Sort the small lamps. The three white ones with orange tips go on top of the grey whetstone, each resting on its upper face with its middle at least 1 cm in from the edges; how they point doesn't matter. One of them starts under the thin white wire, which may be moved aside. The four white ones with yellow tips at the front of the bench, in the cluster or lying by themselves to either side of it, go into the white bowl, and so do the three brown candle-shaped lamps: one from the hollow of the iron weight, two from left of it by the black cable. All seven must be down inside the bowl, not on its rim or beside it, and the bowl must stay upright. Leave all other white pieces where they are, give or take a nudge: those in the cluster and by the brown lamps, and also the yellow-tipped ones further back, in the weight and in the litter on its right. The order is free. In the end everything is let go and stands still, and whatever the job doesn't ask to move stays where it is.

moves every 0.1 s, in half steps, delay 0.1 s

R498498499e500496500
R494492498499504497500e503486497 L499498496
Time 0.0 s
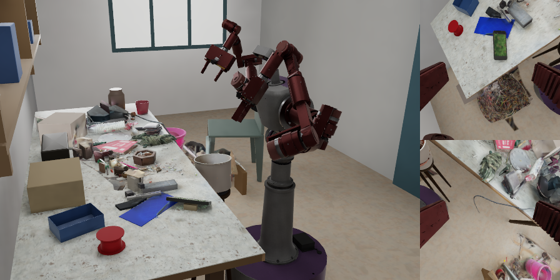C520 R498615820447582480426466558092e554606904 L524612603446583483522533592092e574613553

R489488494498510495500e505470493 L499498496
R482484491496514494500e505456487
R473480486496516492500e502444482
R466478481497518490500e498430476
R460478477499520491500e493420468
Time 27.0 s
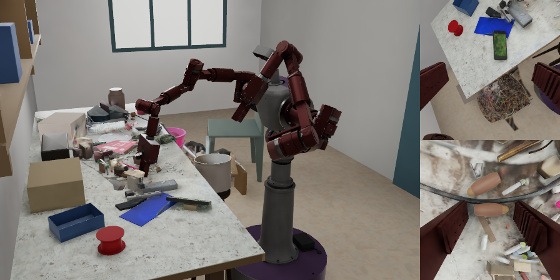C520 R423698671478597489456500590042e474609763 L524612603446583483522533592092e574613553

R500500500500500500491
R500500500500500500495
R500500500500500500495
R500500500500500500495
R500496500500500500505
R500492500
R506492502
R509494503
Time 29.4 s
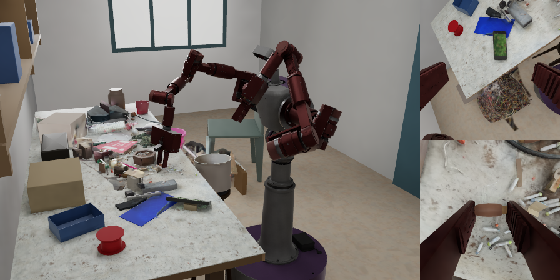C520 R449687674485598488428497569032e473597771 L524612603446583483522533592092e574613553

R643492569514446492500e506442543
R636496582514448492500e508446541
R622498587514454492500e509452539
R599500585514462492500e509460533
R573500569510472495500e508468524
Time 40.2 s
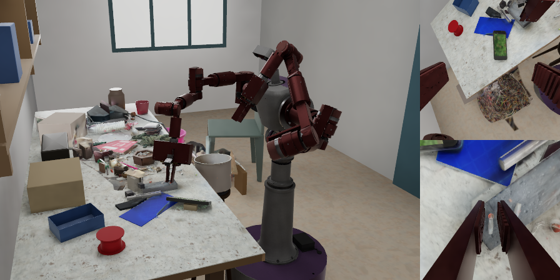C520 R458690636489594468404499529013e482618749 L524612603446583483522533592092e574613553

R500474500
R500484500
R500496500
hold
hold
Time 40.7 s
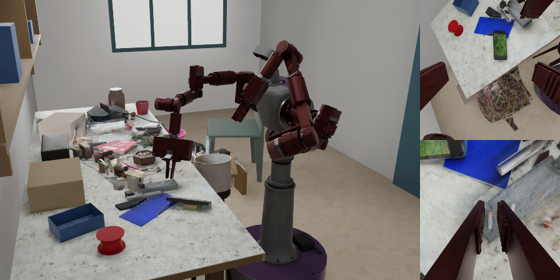C520 R458686636489594468404499529013e482615750 L524612603446583483522533592092e574613553

R494494504e495496507
R482484519501498503500e484486522
R467470543502496507500e470470542
R454458568503496510500e457454565
R444450595507496511500e455442584
R445450623510494512500e455432601
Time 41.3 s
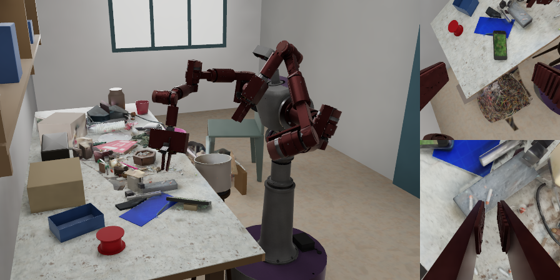C520 R451679647485594469404493526013e476608761 L524612603446583483522533592092e574613553

R450452648514494509500e459424619
R459460672515498505500e469418633
R473470692516500502500e481418646
R491478705520502499500e493422653
R511488710519504494500e509430652
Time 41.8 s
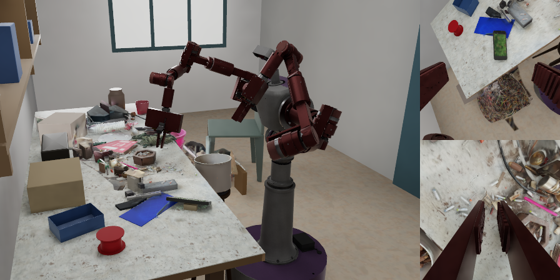C520 R442670690482597482403485521013e469589793 L524612603446583483522533592092e574613553

R530496709516504491500e520440654
R548502696516506487500e530452645
R562508676512506483500e536466630
R567510650510506484500e537476614
R563510621507506486500e534486593
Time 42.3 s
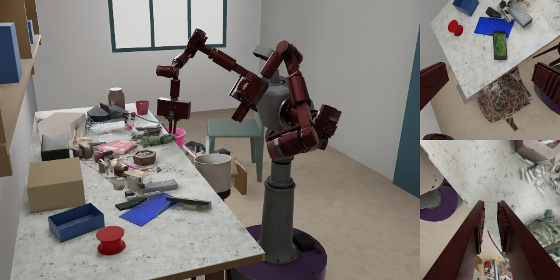C520 R454671740493600497403493523013e474576828 L524612603446583483522533592092e574613553

R550508586504504489500e527492567
R531504550502502494500e515496540
R513502517e506500513
hold
hold
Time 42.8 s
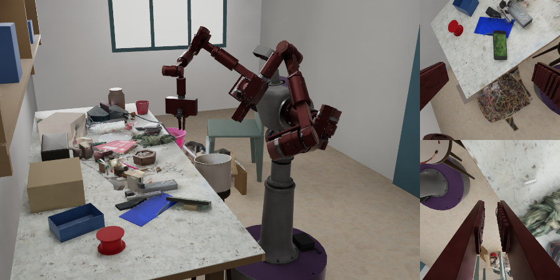C520 R463672756499600500403499525013e480574842 L524612603446583483522533592092e574612553

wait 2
L495504509499504497500e497498503
L479514529496512492500e486492508
L461530556495524485500e474486518
L446546585494536476500e460478528
L438562607493544472500e450470537
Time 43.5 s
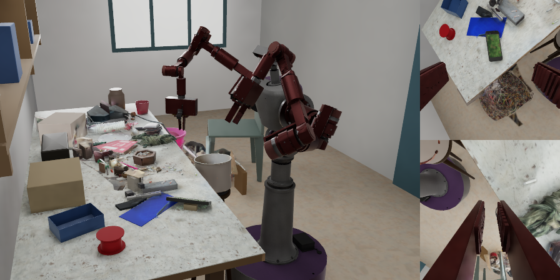C520 R463672756499600500403499525013e480574842 L518617611452586487537534587092e570610556

L434578623495548468500e442468547
L437594632493550466500e437464556
L441610634495552466500e434464565
L445622629496550469500e436466570
L450630620496544471500e435468579
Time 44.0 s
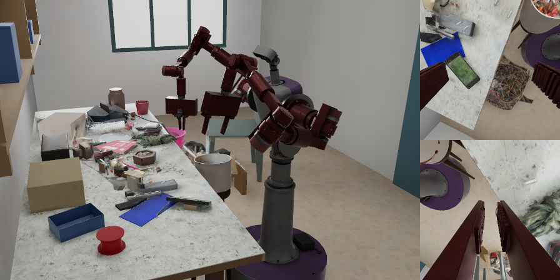C520 R463672756499600500403499525013e480574842 L502641645476597500580520557092e555602570

L455634607497540473500e438470584
L459634589497536478500e445476582
L463630567497532484500e452480578
L463620548498526489500e461484573
L465604532496520492500e467488567
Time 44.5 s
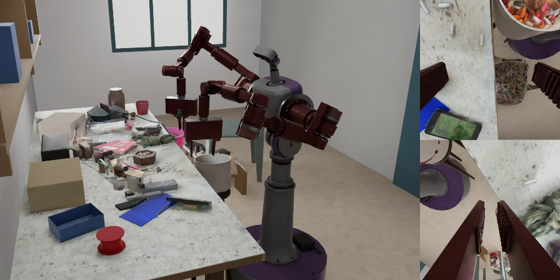C520 R463672756499600500403499525013e480574842 L490676668497600502597502525092e541595590

L472584519497516497500e473492556
L479562511497512497500e481494540
L486536503498506499500e489498526
L495512502e497498509
hold
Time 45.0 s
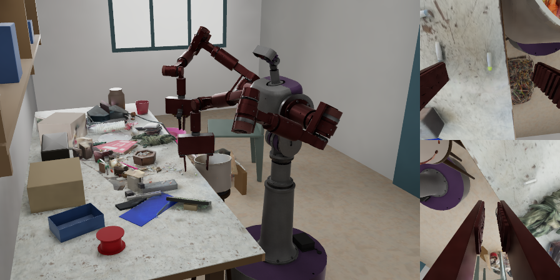C520 R463672756499600500403499525013e480574842 L484693673500600500599500515092e535594601

hold
hold
hold
L500502500500500500460
L498504499500500500460
L500506500500500500460
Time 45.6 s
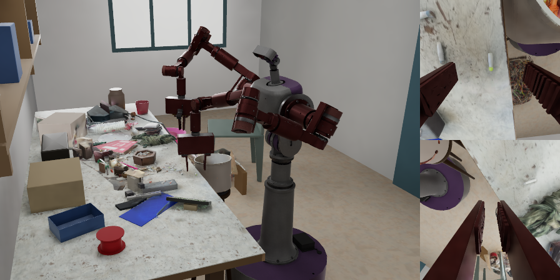C520 R463672756499600500403499525013e480574842 L484693673500600500599500515064e535594601

L500508500500500500460
L500510500500500500475
L499510502500500500491
L499510502
L499512502
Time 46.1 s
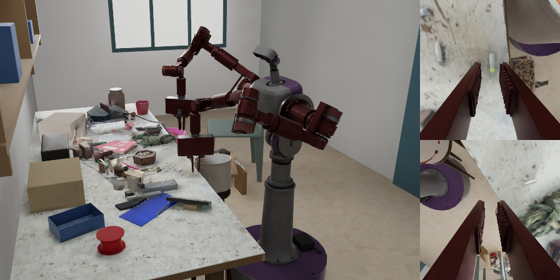C520 R463672756499600500403499525013e480574842 L484695672500600500599500514019e535594601

L499514502
L502514501
L502512501
L500512500
L500510500
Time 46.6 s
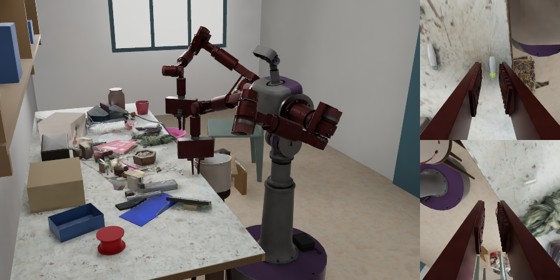C520 R463672756499600500403499525013e480574842 L484698673500600500599500515018e534595602

L500508500
L500506500500500500488
L500502500500500500488
hold
hold
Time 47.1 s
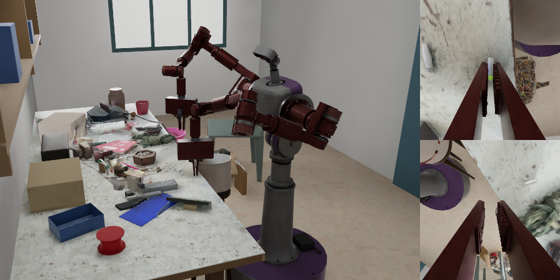C520 R463672756499600500403499525013e480574842 L483699672500600500599500515005e534596602

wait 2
L499490502
L500478500
L500474500
L500474500
L500484500
L500494500
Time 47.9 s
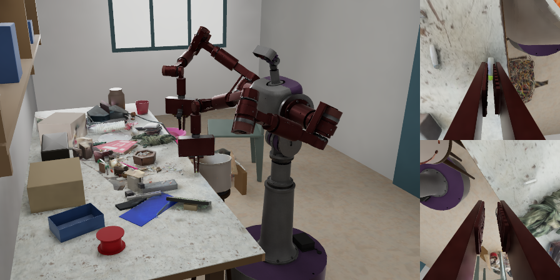C520 R463672756499600500403499525013e480574842 L484695673500600500599500514005e535594602

hold
hold
L519470541500508500500e498484523
L562418610500524500500e499452561
L578412620500526500500e503446569
L543458558498514499500e502472537
